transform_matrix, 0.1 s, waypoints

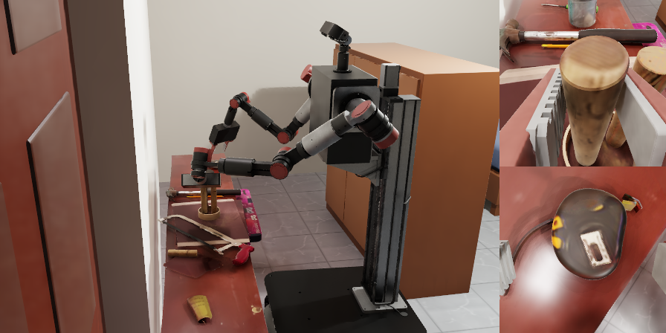R 428 -653 94, 27 -36 -89, -80 -60 -1, 70. L 510 -71 145, -5 -88 -48, -100 6 1, 23. Camera 514 1775 889, -9 -93 -34, -99 10 0
right matrix: 0.533 -0.801 0.272 0.428 -0.718 -0.598 -0.357 -0.653 0.449 -0.006 -0.894 0.094; gripper: 0.070
left matrix: -0.019 -0.998 -0.054 0.510 -0.477 0.056 -0.877 -0.071 0.879 0.009 -0.477 0.145; gripper: 0.023

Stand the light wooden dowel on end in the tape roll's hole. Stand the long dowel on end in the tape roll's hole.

right matrix: 0.533 -0.800 0.274 0.428 -0.714 -0.599 -0.361 -0.653 0.453 -0.004 -0.891 0.094
left matrix: -0.022 -0.998 -0.053 0.512 -0.469 0.057 -0.881 -0.070 0.883 0.005 -0.469 0.134; gripper: 0.020
